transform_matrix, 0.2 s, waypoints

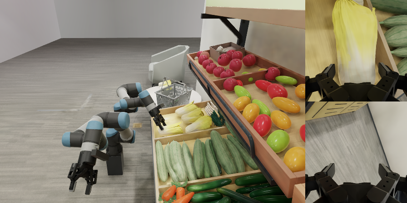R 34 -1162 412, -10 -83 -55, -42 -47 78, 85. L 429 -538 292, 50 -46 -73, -34 -88 32, 85. Camera 304 -1731 1091, 3 90 -44, 100 -4 0
right matrix: 0.903 -0.419 -0.095 0.034 -0.304 -0.467 -0.830 -1.162 0.303 0.779 -0.549 0.412; gripper: 0.085
left matrix: 0.795 -0.342 0.501 0.429 -0.088 -0.882 -0.462 -0.538 0.601 0.323 -0.731 0.292; gripper: 0.085

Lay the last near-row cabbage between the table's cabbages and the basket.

right matrix: 0.903 -0.418 -0.095 0.034 -0.304 -0.468 -0.830 -1.162 0.303 0.779 -0.549 0.412
left matrix: 0.795 -0.343 0.501 0.434 -0.088 -0.881 -0.464 -0.541 0.600 0.324 -0.731 0.289
